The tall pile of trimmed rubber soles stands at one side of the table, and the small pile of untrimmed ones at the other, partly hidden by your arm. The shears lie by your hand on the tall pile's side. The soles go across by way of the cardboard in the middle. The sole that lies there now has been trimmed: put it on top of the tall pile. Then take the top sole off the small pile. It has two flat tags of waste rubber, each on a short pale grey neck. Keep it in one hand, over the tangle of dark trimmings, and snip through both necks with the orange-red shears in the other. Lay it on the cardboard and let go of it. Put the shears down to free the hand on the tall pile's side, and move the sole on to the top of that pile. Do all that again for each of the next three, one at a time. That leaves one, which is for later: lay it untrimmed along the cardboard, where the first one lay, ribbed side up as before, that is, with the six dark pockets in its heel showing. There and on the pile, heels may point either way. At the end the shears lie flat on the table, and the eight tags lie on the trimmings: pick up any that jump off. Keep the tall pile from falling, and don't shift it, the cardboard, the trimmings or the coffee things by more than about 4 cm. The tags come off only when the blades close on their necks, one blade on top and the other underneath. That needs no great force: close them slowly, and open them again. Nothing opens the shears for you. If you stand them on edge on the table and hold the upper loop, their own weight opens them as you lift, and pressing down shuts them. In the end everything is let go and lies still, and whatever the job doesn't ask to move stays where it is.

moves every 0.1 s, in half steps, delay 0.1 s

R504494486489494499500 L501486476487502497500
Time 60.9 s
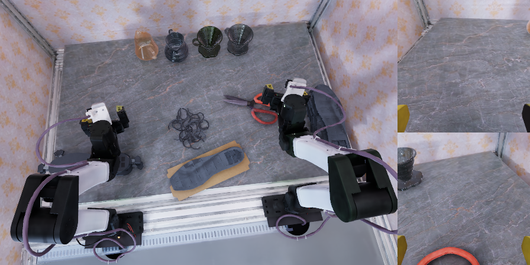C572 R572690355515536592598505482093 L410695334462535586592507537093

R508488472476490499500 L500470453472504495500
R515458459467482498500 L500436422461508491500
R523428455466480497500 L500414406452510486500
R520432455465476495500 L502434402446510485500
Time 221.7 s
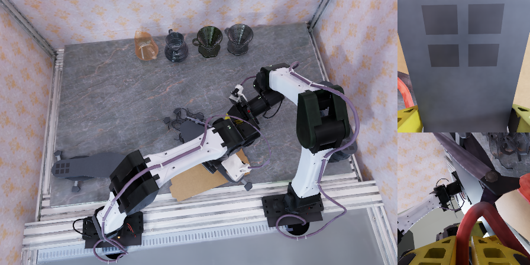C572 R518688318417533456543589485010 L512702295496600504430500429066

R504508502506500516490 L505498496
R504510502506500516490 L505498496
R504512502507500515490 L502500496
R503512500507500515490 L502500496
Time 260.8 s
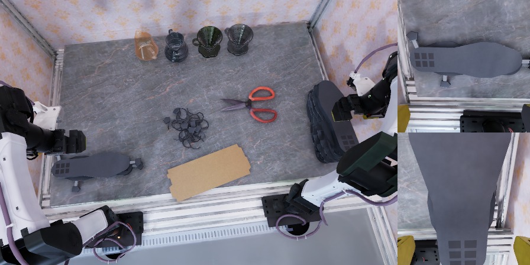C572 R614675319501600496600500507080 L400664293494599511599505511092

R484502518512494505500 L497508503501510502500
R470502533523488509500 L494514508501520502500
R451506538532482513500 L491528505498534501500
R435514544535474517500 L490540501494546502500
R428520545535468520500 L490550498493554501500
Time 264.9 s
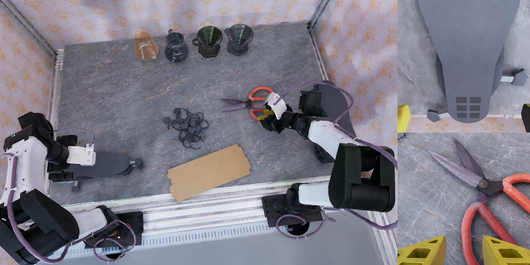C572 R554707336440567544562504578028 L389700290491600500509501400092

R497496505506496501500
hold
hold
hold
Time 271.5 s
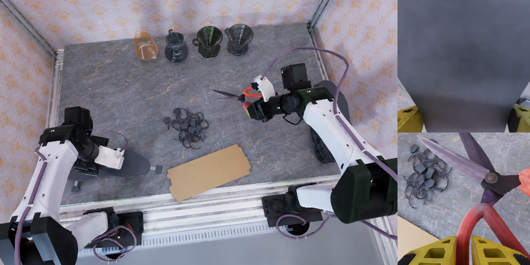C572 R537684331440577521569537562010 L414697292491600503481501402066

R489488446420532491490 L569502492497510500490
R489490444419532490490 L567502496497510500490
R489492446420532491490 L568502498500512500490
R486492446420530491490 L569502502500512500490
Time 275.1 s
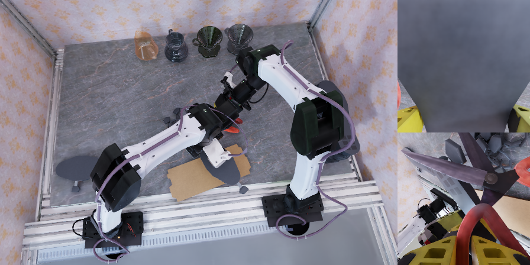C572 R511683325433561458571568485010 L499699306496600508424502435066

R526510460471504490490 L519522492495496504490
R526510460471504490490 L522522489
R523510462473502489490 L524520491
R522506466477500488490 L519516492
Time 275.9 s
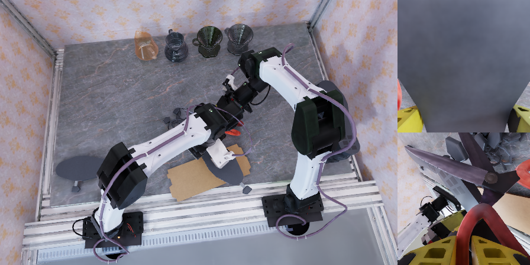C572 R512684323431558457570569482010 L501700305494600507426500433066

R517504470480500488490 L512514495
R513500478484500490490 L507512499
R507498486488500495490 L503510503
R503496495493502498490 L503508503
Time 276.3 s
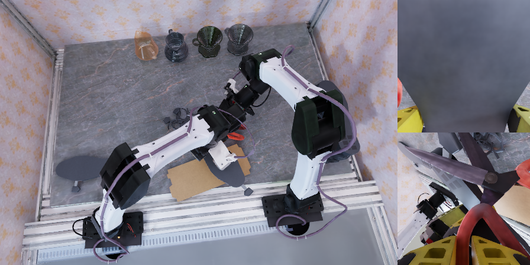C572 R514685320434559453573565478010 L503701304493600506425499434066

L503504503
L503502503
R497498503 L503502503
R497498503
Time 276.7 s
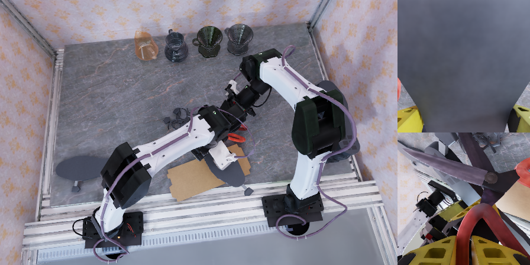C572 R515684319435558452574563477010 L503702304493600506425499433066

R497498503
R497498503
R497498503
R497498503
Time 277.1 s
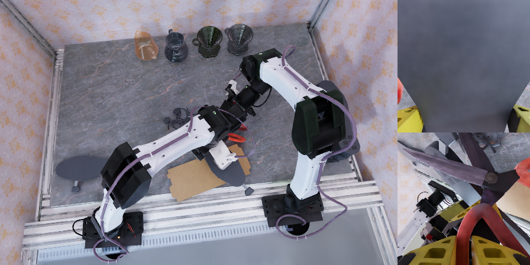C572 R515684319435558452574563476010 L503702305494600507425500433066

R497500503
R497500503
R497500503
R495498504502500509490
R492500506504500515490 L497502497
R495502504505500519490 L496500498
R498508501508500522490 L495500497
R500510500513498525490 L495500497
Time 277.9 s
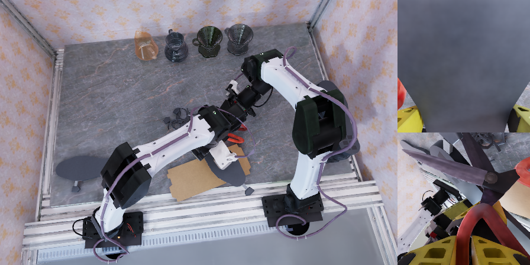C572 R515684319431554452571566473010 L503702305494600507425500433066

R501508502516496526490 L492500496
R504506502520496527490 L492498496
R507504499520496527490 L492498496
R509504498522496529490 L492494496
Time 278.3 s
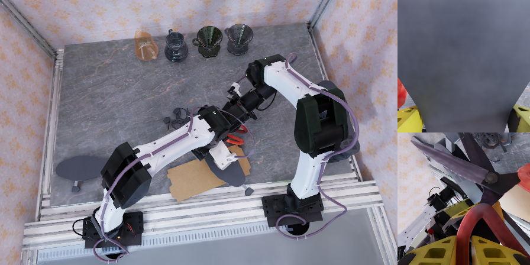C572 R516685319425547454563573472010 L503702305494600506425500433066

R509504498522494526490 L490494498
R507504496520494525490 L490494498
R507506496522494523490 L493494498
R506508498519494523490 L493492498
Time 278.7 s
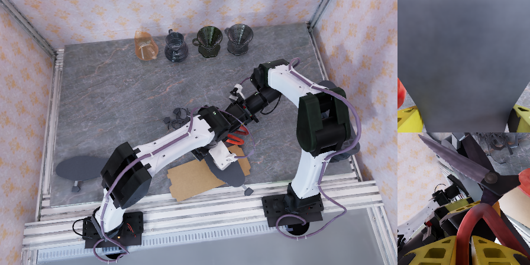C572 R518686318420540456554580475010 L503702304493600506425499433066

R507508499519494523490 L493492498
R506510501517494520490 L493492498
R503508500515496518490 L493492498
R503506500513496518490 L493492498
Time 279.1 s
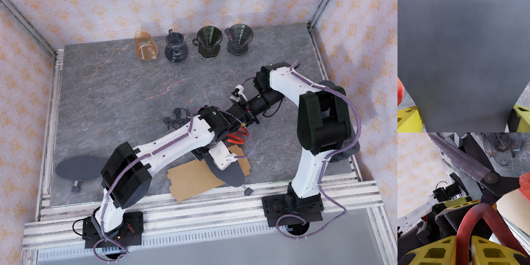C572 R519687318418537456549585480010 L503702304493600506426499433066

R502506499513498518490 L495492497
R501506502511498517490 L496494498
R501506502511498517490 L497494500
R501506502510498518490 L497496500
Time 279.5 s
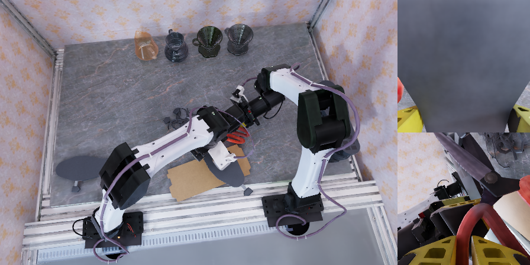C572 R519688317416534457544588482010 L502702304493600507426500433066

R501506502510498518490 L499496498
R500508500511498517490 L499496498
R500508500511498517490 L499496498
R500510500513498515490
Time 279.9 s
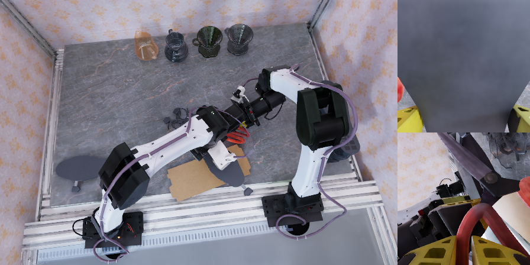C572 R520689317415530457541590483010 L502701304494600507426500433066

R498512501513498515490
R498512501513498513490
R498510501511498509490
R499510498508498506490
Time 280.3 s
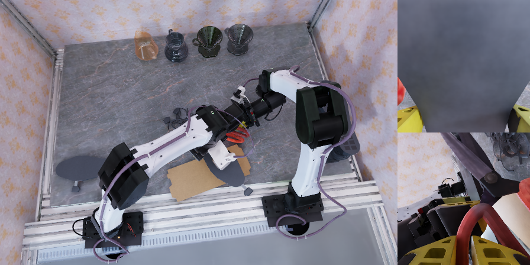C572 R520689318414527458536592485010 L502701304495600506426500433066

R500510500507498505490
R500510500507498505490
R500510500505498503490
R500508500
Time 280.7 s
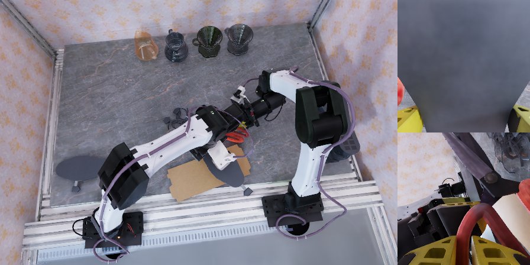C572 R520689318413526458534593487010 L502701304494600506426499433066

R502506499
R502504499
R502504499
hold
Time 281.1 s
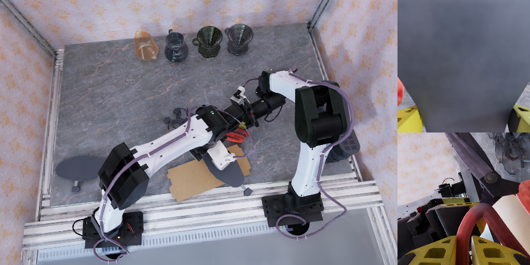C572 R520690318413526458533594488010 L502701304494600506426499433066

hold
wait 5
R503504497499496490490 L494500492504500499490
R505502496496494480490 L489498483
R505494496492496468490 L473496468503498497490
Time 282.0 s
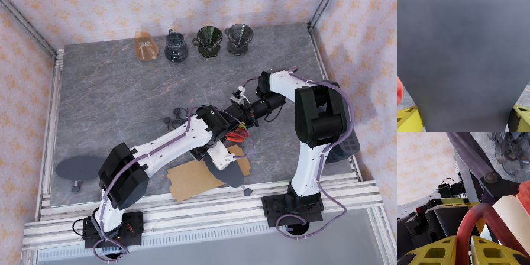C572 R520690318413526458534593489010 L501702304493600505426498433066

R503482497488496461490 L467486457505494496490
R500470500488498455490 L471478462506480492490
R493458504488500455490 L477478470508468491490
R487454503490502456490 L481488480508454491490
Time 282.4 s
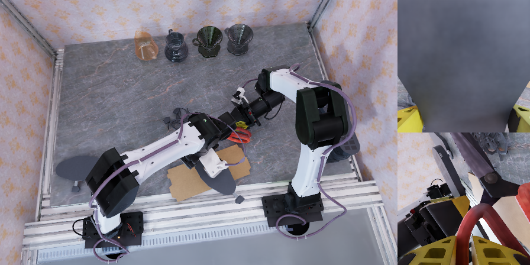C572 R521692318419538455550585483010 L494701297490599503428495431066

R486454502487502456490 L479496481506446492490
R486456502485504457490 L477496482506442492490
R487454500485504457490 L477494485508440491490
R485452497484506459490 L477492485508438491490
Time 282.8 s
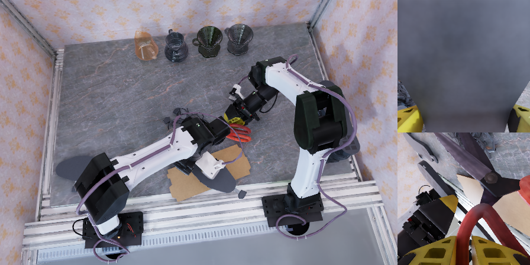C572 R519690319429552452566573481010 L489701293488599502445495416066

R482452494481506459490 L477494485508436491490
R479454494482508466490 L477496485507436489490
R479458497483508470490 L476498486505434491490
R484468493482508478490 L474498488505434491490
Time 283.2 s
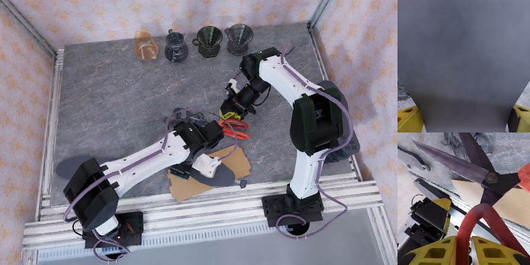C572 R516686322438562452577561479010 L484700290487599501470497405066

R489474491483508486490 L476498486505434491490
R494480487484506493490 L476500484504434489490
R494480487487504497490 L477500482504434489490
R494482487488504502490 L479500484505434488490
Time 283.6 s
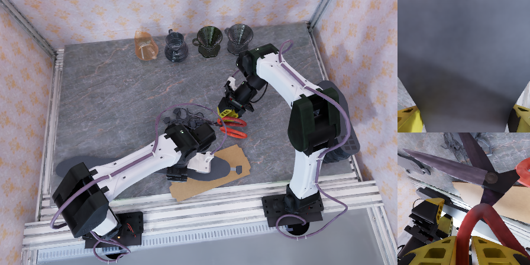C572 R515685323440564452579557477010 L478700287486599500498499400066

R496484485491504505490 L479500484505434488490
R496486485492504509490 L479500484505434488490
R494486484492502512490 L479500484504434489490
R497486487496502514490 L480504483504434489490
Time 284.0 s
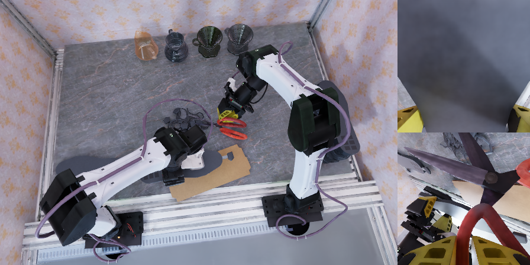C572 R514686322439562451578558476010 L472699284487599498526501404066

R498484491499502514490 L479506481504434489490
R498484488499502514490 L476508478504434489490
R500484487501500510490 L476508478504434489490
R499480490499500508490 L479508481504434489490
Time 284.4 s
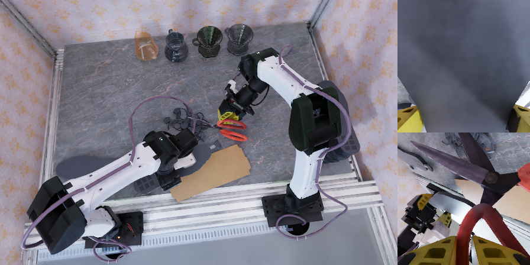C572 R515687321436559451575561475010 L467700280487599495553503415066

R498478491 L480508483504434489490
R498476494 L481510487505434491490
R498476494 L481510490505436491490
R498476494 L488510502505440491490
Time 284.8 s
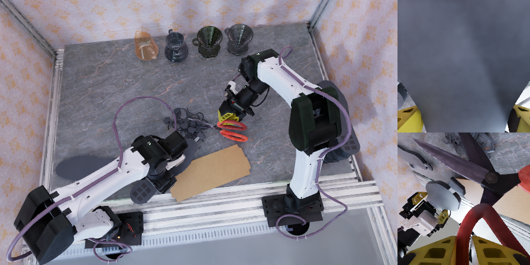C572 R515687321436558451575562475010 L462700277489599494572504431066

R498476494 L495510509505446491490
R498476494 L514510533505460491490
R496476493 L527510548504472492490
R496478493 L543508558504482492490
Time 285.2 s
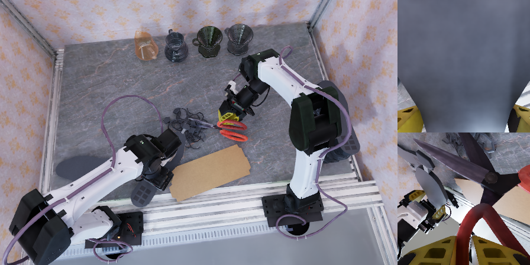C572 R515687321435558451574562476010 L459700278490599493587505452066

R496480493 L557506565505488491490
R499484493 L547504547504492489490
R499490496 L546504527504492489490
R500496497 L547504513504492492490
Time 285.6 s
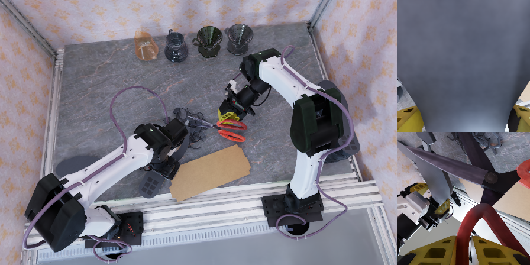C572 R515685320434557451573563475010 L464701285491599493589505455066

L542504509504494492490
L545506504502494493490
L543506501502494493490
L543506501502494493490
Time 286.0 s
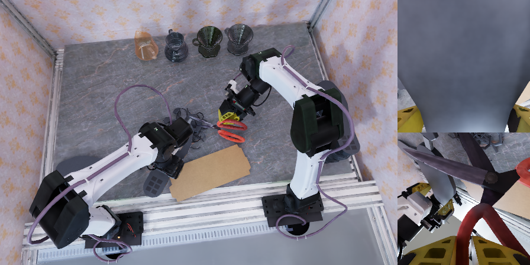C572 R515684320434557451573563475010 L467700286491599493590505456066

L540506501502496493490
L533506502502494493490
L533506502502496493490
L535506502501496492490
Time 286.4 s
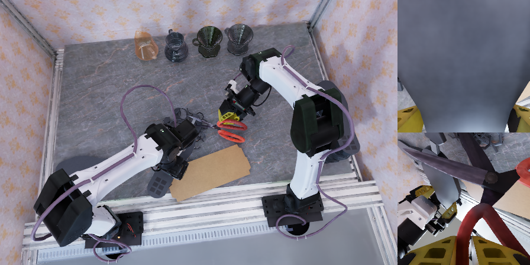C572 R515684320434557451573563475010 L470700285491599494590505456066

L538506502501496492490
L535506502501496492490
L528506503501496494490
L524506504501496494490
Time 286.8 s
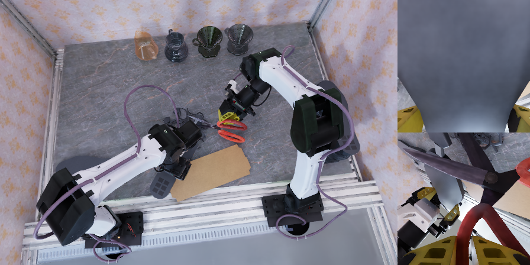C572 R515684320434557451573563475010 L473700285492599494590505456066

L521506503501496494490
L520508502501496494490
L520508502501496494490
L518506503501496494490
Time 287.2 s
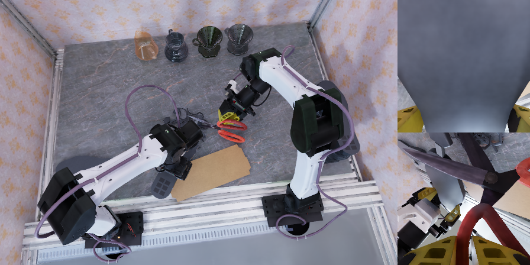C572 R515684320434557451573563475010 L473700285492599493590504457066

L515504506502498493490
L509500505
L507500505
hold
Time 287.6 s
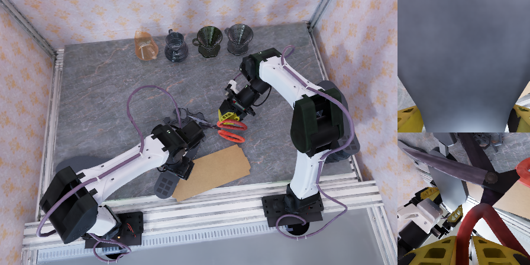C572 R515684320434557451573563475010 L475701285494600494591502458066

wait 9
R497500503502502506490 L496500498
R494500505505502512490 L496500498
R497502503507502518490 L493500498
R498504501508502525490 L493500498
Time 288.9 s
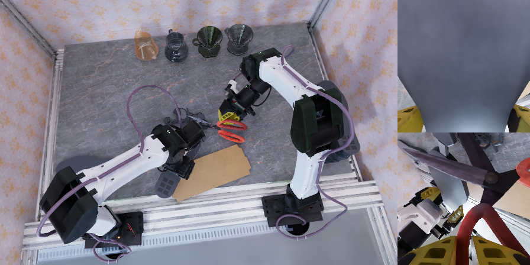C572 R515684320434556451573564475010 L476701285495600494591502458066

R503508500509502529490 L490500498
R504508502513502531490 L490500498
R506508501516502531490 L489498496
R507508499517500533490 L489498496
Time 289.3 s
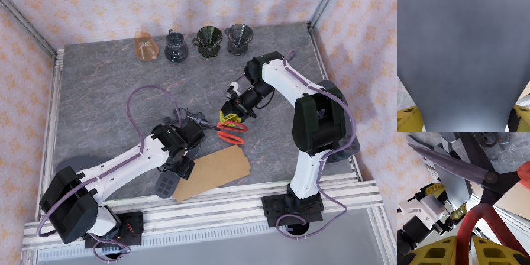C572 R516685319428549452566570473010 L476701285495600494591502458066

R507508499518500531490 L489498496
R507508499518500531490 L489498496
R506510501517500530490 L490496498
R506510501517500530490 L492496499
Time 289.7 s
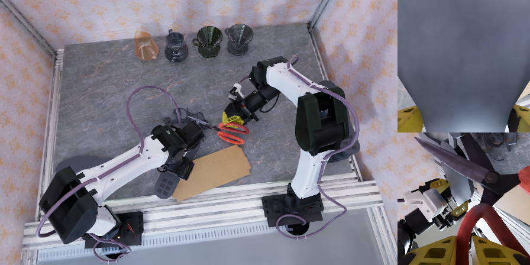C572 R517686318422542454557578475010 L475702285495600494591502458066

R504512502517500527490 L492496499
R506514501515500527490 L492496499
R503516500512500524490 L492498499
R503516500509500521490 L493500498
